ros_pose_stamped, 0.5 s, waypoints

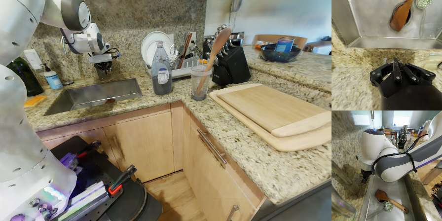R 597 566 215, 19 28 -94, -82 57 0, 1. Camera 53 -431 516, 65 53 -55, 59 -80 -7
pose: {position: {x: 0.5974, y: 0.5659, z: 0.2150}, orientation: {x: -0.454, y: 0.874, z: 0.080, w: 0.152}}
gripper: {position: 0.0007}

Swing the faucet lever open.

pose: {position: {x: 0.6189, y: 0.5481, z: 0.2133}, orientation: {x: -0.454, y: 0.874, z: 0.081, w: 0.152}}
gripper: {position: 0.0004}
